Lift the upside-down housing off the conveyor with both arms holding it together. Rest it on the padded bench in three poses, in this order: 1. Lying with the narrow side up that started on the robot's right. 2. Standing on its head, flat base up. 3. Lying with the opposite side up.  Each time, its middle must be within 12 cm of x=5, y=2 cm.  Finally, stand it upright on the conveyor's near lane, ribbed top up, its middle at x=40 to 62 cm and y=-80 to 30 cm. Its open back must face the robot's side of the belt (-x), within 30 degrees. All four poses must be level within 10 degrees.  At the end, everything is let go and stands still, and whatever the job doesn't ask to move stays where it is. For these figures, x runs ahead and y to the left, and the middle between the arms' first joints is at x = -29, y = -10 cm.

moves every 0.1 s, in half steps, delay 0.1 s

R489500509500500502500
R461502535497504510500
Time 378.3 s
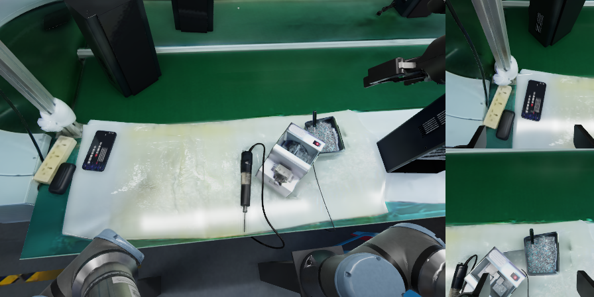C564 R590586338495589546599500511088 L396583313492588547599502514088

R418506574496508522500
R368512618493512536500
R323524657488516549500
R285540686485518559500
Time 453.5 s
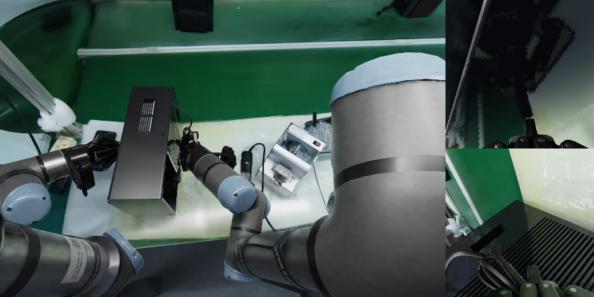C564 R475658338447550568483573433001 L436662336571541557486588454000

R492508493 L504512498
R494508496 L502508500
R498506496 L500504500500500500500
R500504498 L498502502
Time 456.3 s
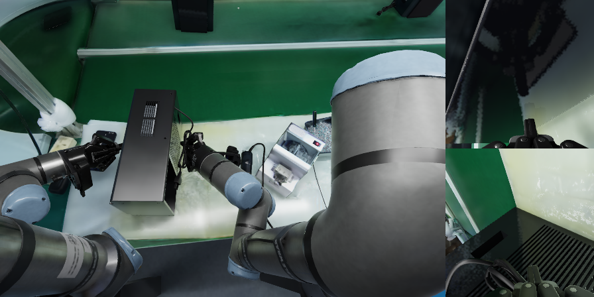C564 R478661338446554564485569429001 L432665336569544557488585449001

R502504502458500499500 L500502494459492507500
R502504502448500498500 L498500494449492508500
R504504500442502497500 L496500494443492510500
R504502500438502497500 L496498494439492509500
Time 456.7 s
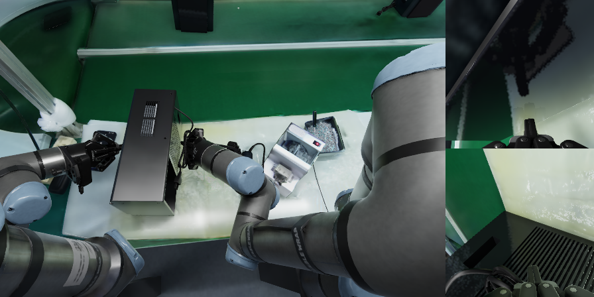C564 R478662339446565553486556418001 L432665335566556551487575435001

R504502498436502497500 L496498494437492511500
R502500498434502497500 L498496494437492511500
R502500498434502499500 L498496494437494513500
R500500498434502499500 L500494494437494513500
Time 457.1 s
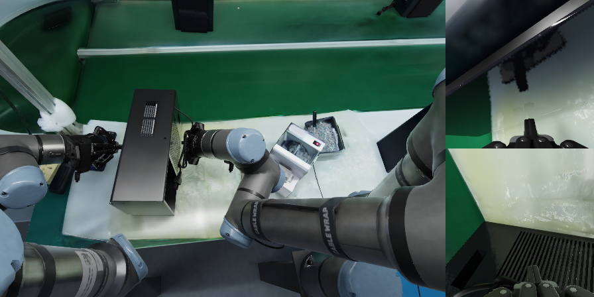C564 R479663339447576537486536408001 L432665335562568538487557419001

R500500498434502499500 L500494494437496513500
R498500498434502497500 L502494494437496513500
R498500498434502497500 L504496494437498513500
R498500498434500497500 L504496494437498513500
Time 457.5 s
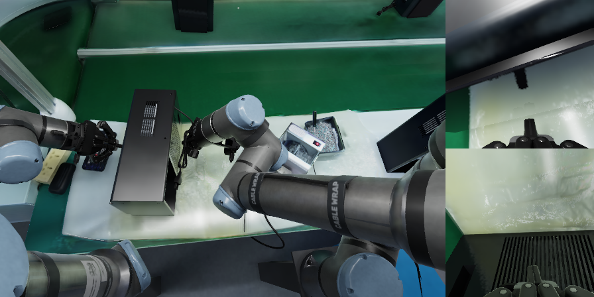C564 R479663338448585512486506401001 L431664334557580517487530405001

R496502496434500497500 L506496494437500513500
R496502496434500497500 L506494494437500513500
R496500498450500498500 L506496496451502510500
R496500498452500498500 L506496496453502510500
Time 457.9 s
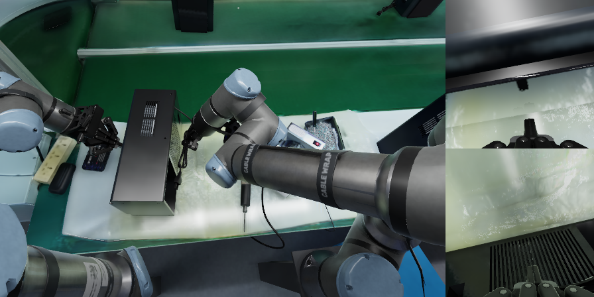C564 R478664338449585489486479403001 L432663334552585496486504401001

R494500498452500498500 L506496496453502510500
R494500498460500499500 L506496496459502509500
R494502498458500499500 L506496496457504509500
R494502498456500497500 L506496496457504509500
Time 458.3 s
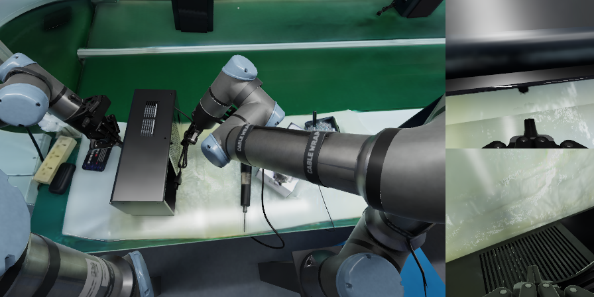C564 R478664337450582474486462408001 L432663333549585480486485402001

R494502500458500497500 L506498498459504507500
R496500500462500497500 L506498498463504505500
R496500500474500498500 L506498498474504504500
R498500500482500499500 L506500498484502503500
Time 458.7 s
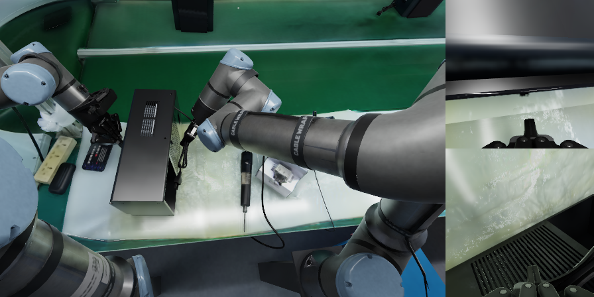C564 R477664337451578460485448416001 L432662333546582466486469406001

R498500500490500499500 L504500498490502501500
L504500498
hold
hold
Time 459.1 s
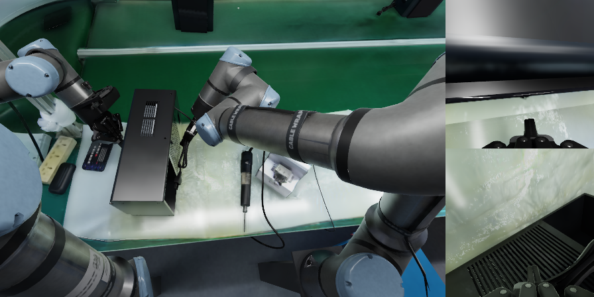C564 R477664337451576457485445418001 L433662333545581463485465407001

hold
hold
hold
hold
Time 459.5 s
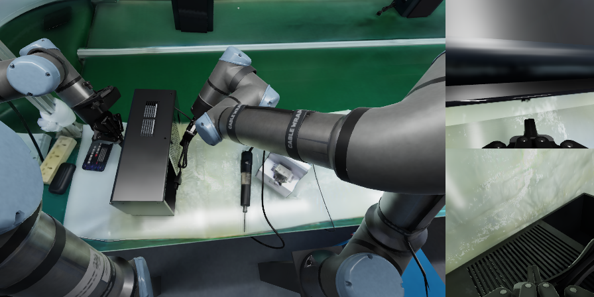C564 R477664337451576457485444418001 L433662333545581462485465408001

hold
R496500502 L504500502
R490500501 L508500503
R488500501 L512500501
R486500501 L514500501
R486500499 L514500499
R486498499 L514500499
R486496499502500502500 L512500499
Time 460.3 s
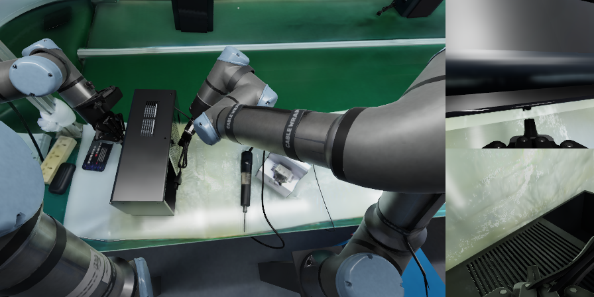C564 R475664337451576457485444418001 L435663333545581462485465408001

R488494499 L512500499500500498500
R488492499 L510498499
R490490499 L510496499
R488488497502500504500 L510496499
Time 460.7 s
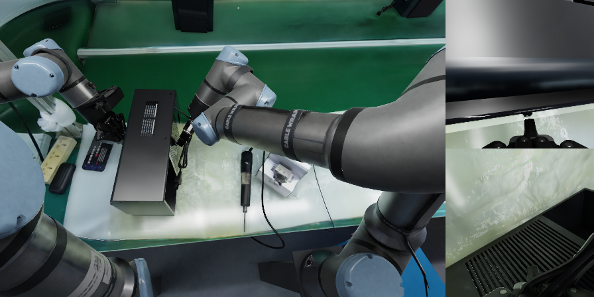C564 R475664337451576457485444418001 L435663333545581462485465407000

R488488497 L510494499
R488484497 L510490499
R488478497 L510486499
R488474497 L510482499
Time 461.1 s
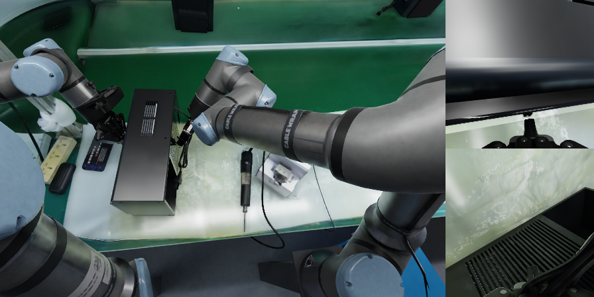C564 R475664337450576458485445418001 L435662333545581462484465408000

R488470497 L510478501
R488476497 L512480501
R488478497 L510484501
R490482497 L510490501
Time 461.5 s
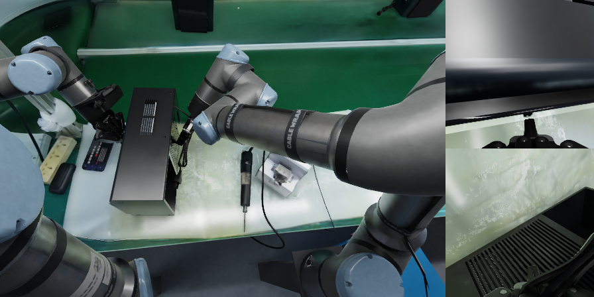C564 R475662337450576458485445418001 L435660333545581462485465407000

R490484497 L512492499
R490486497 L510494499
R490488497 L510496499
R490488497 L510496501
R490488497 L510496501
R490488497 L510496501
R490488497 L510496501
R490488497 L510496501
R490488497 L510496499
R490488497 L510496499
R490488497 L510496499
R492486499 L512494503
R494486502 L514494505502500498500
R500478506506502502500 L521488514504502498500
R505472512510504503500 L526482522508506497500
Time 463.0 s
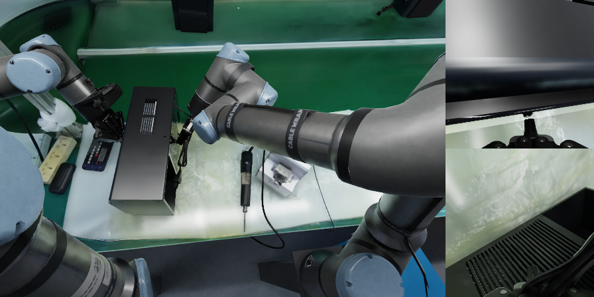C564 R475661337450576458485445418001 L435660333545581462485465407000

R511468517514506503500 L532476529512508497500
R515466519514508503500 L536472533514508497500
R516466521514510503500 L539472535514510497500
R518466521514510503500 L539470535514510497500
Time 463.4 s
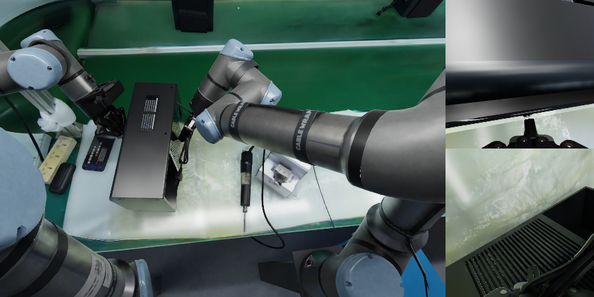C564 R477658340449578463483449416001 L437657337544583465481470406000

R518464521516510503500 L539470537514510497500
R513470515512508503500 L534476529510508497500
R513470515512508501500 L536476529512508497500
R513470517512508501500 L536476529512508497500
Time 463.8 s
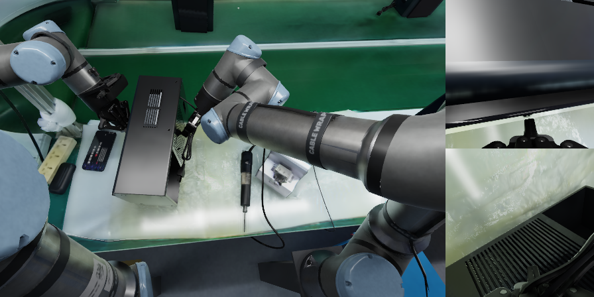C564 R479655342448579469479453414001 L440655341543584467477475406000

R515468517514508501500 L536474531512508497500
R515466519514508501500 L538472533512508497500
R517466519514508501500 L540470533514508497500
R519466519514508501500 L542470533514508497500
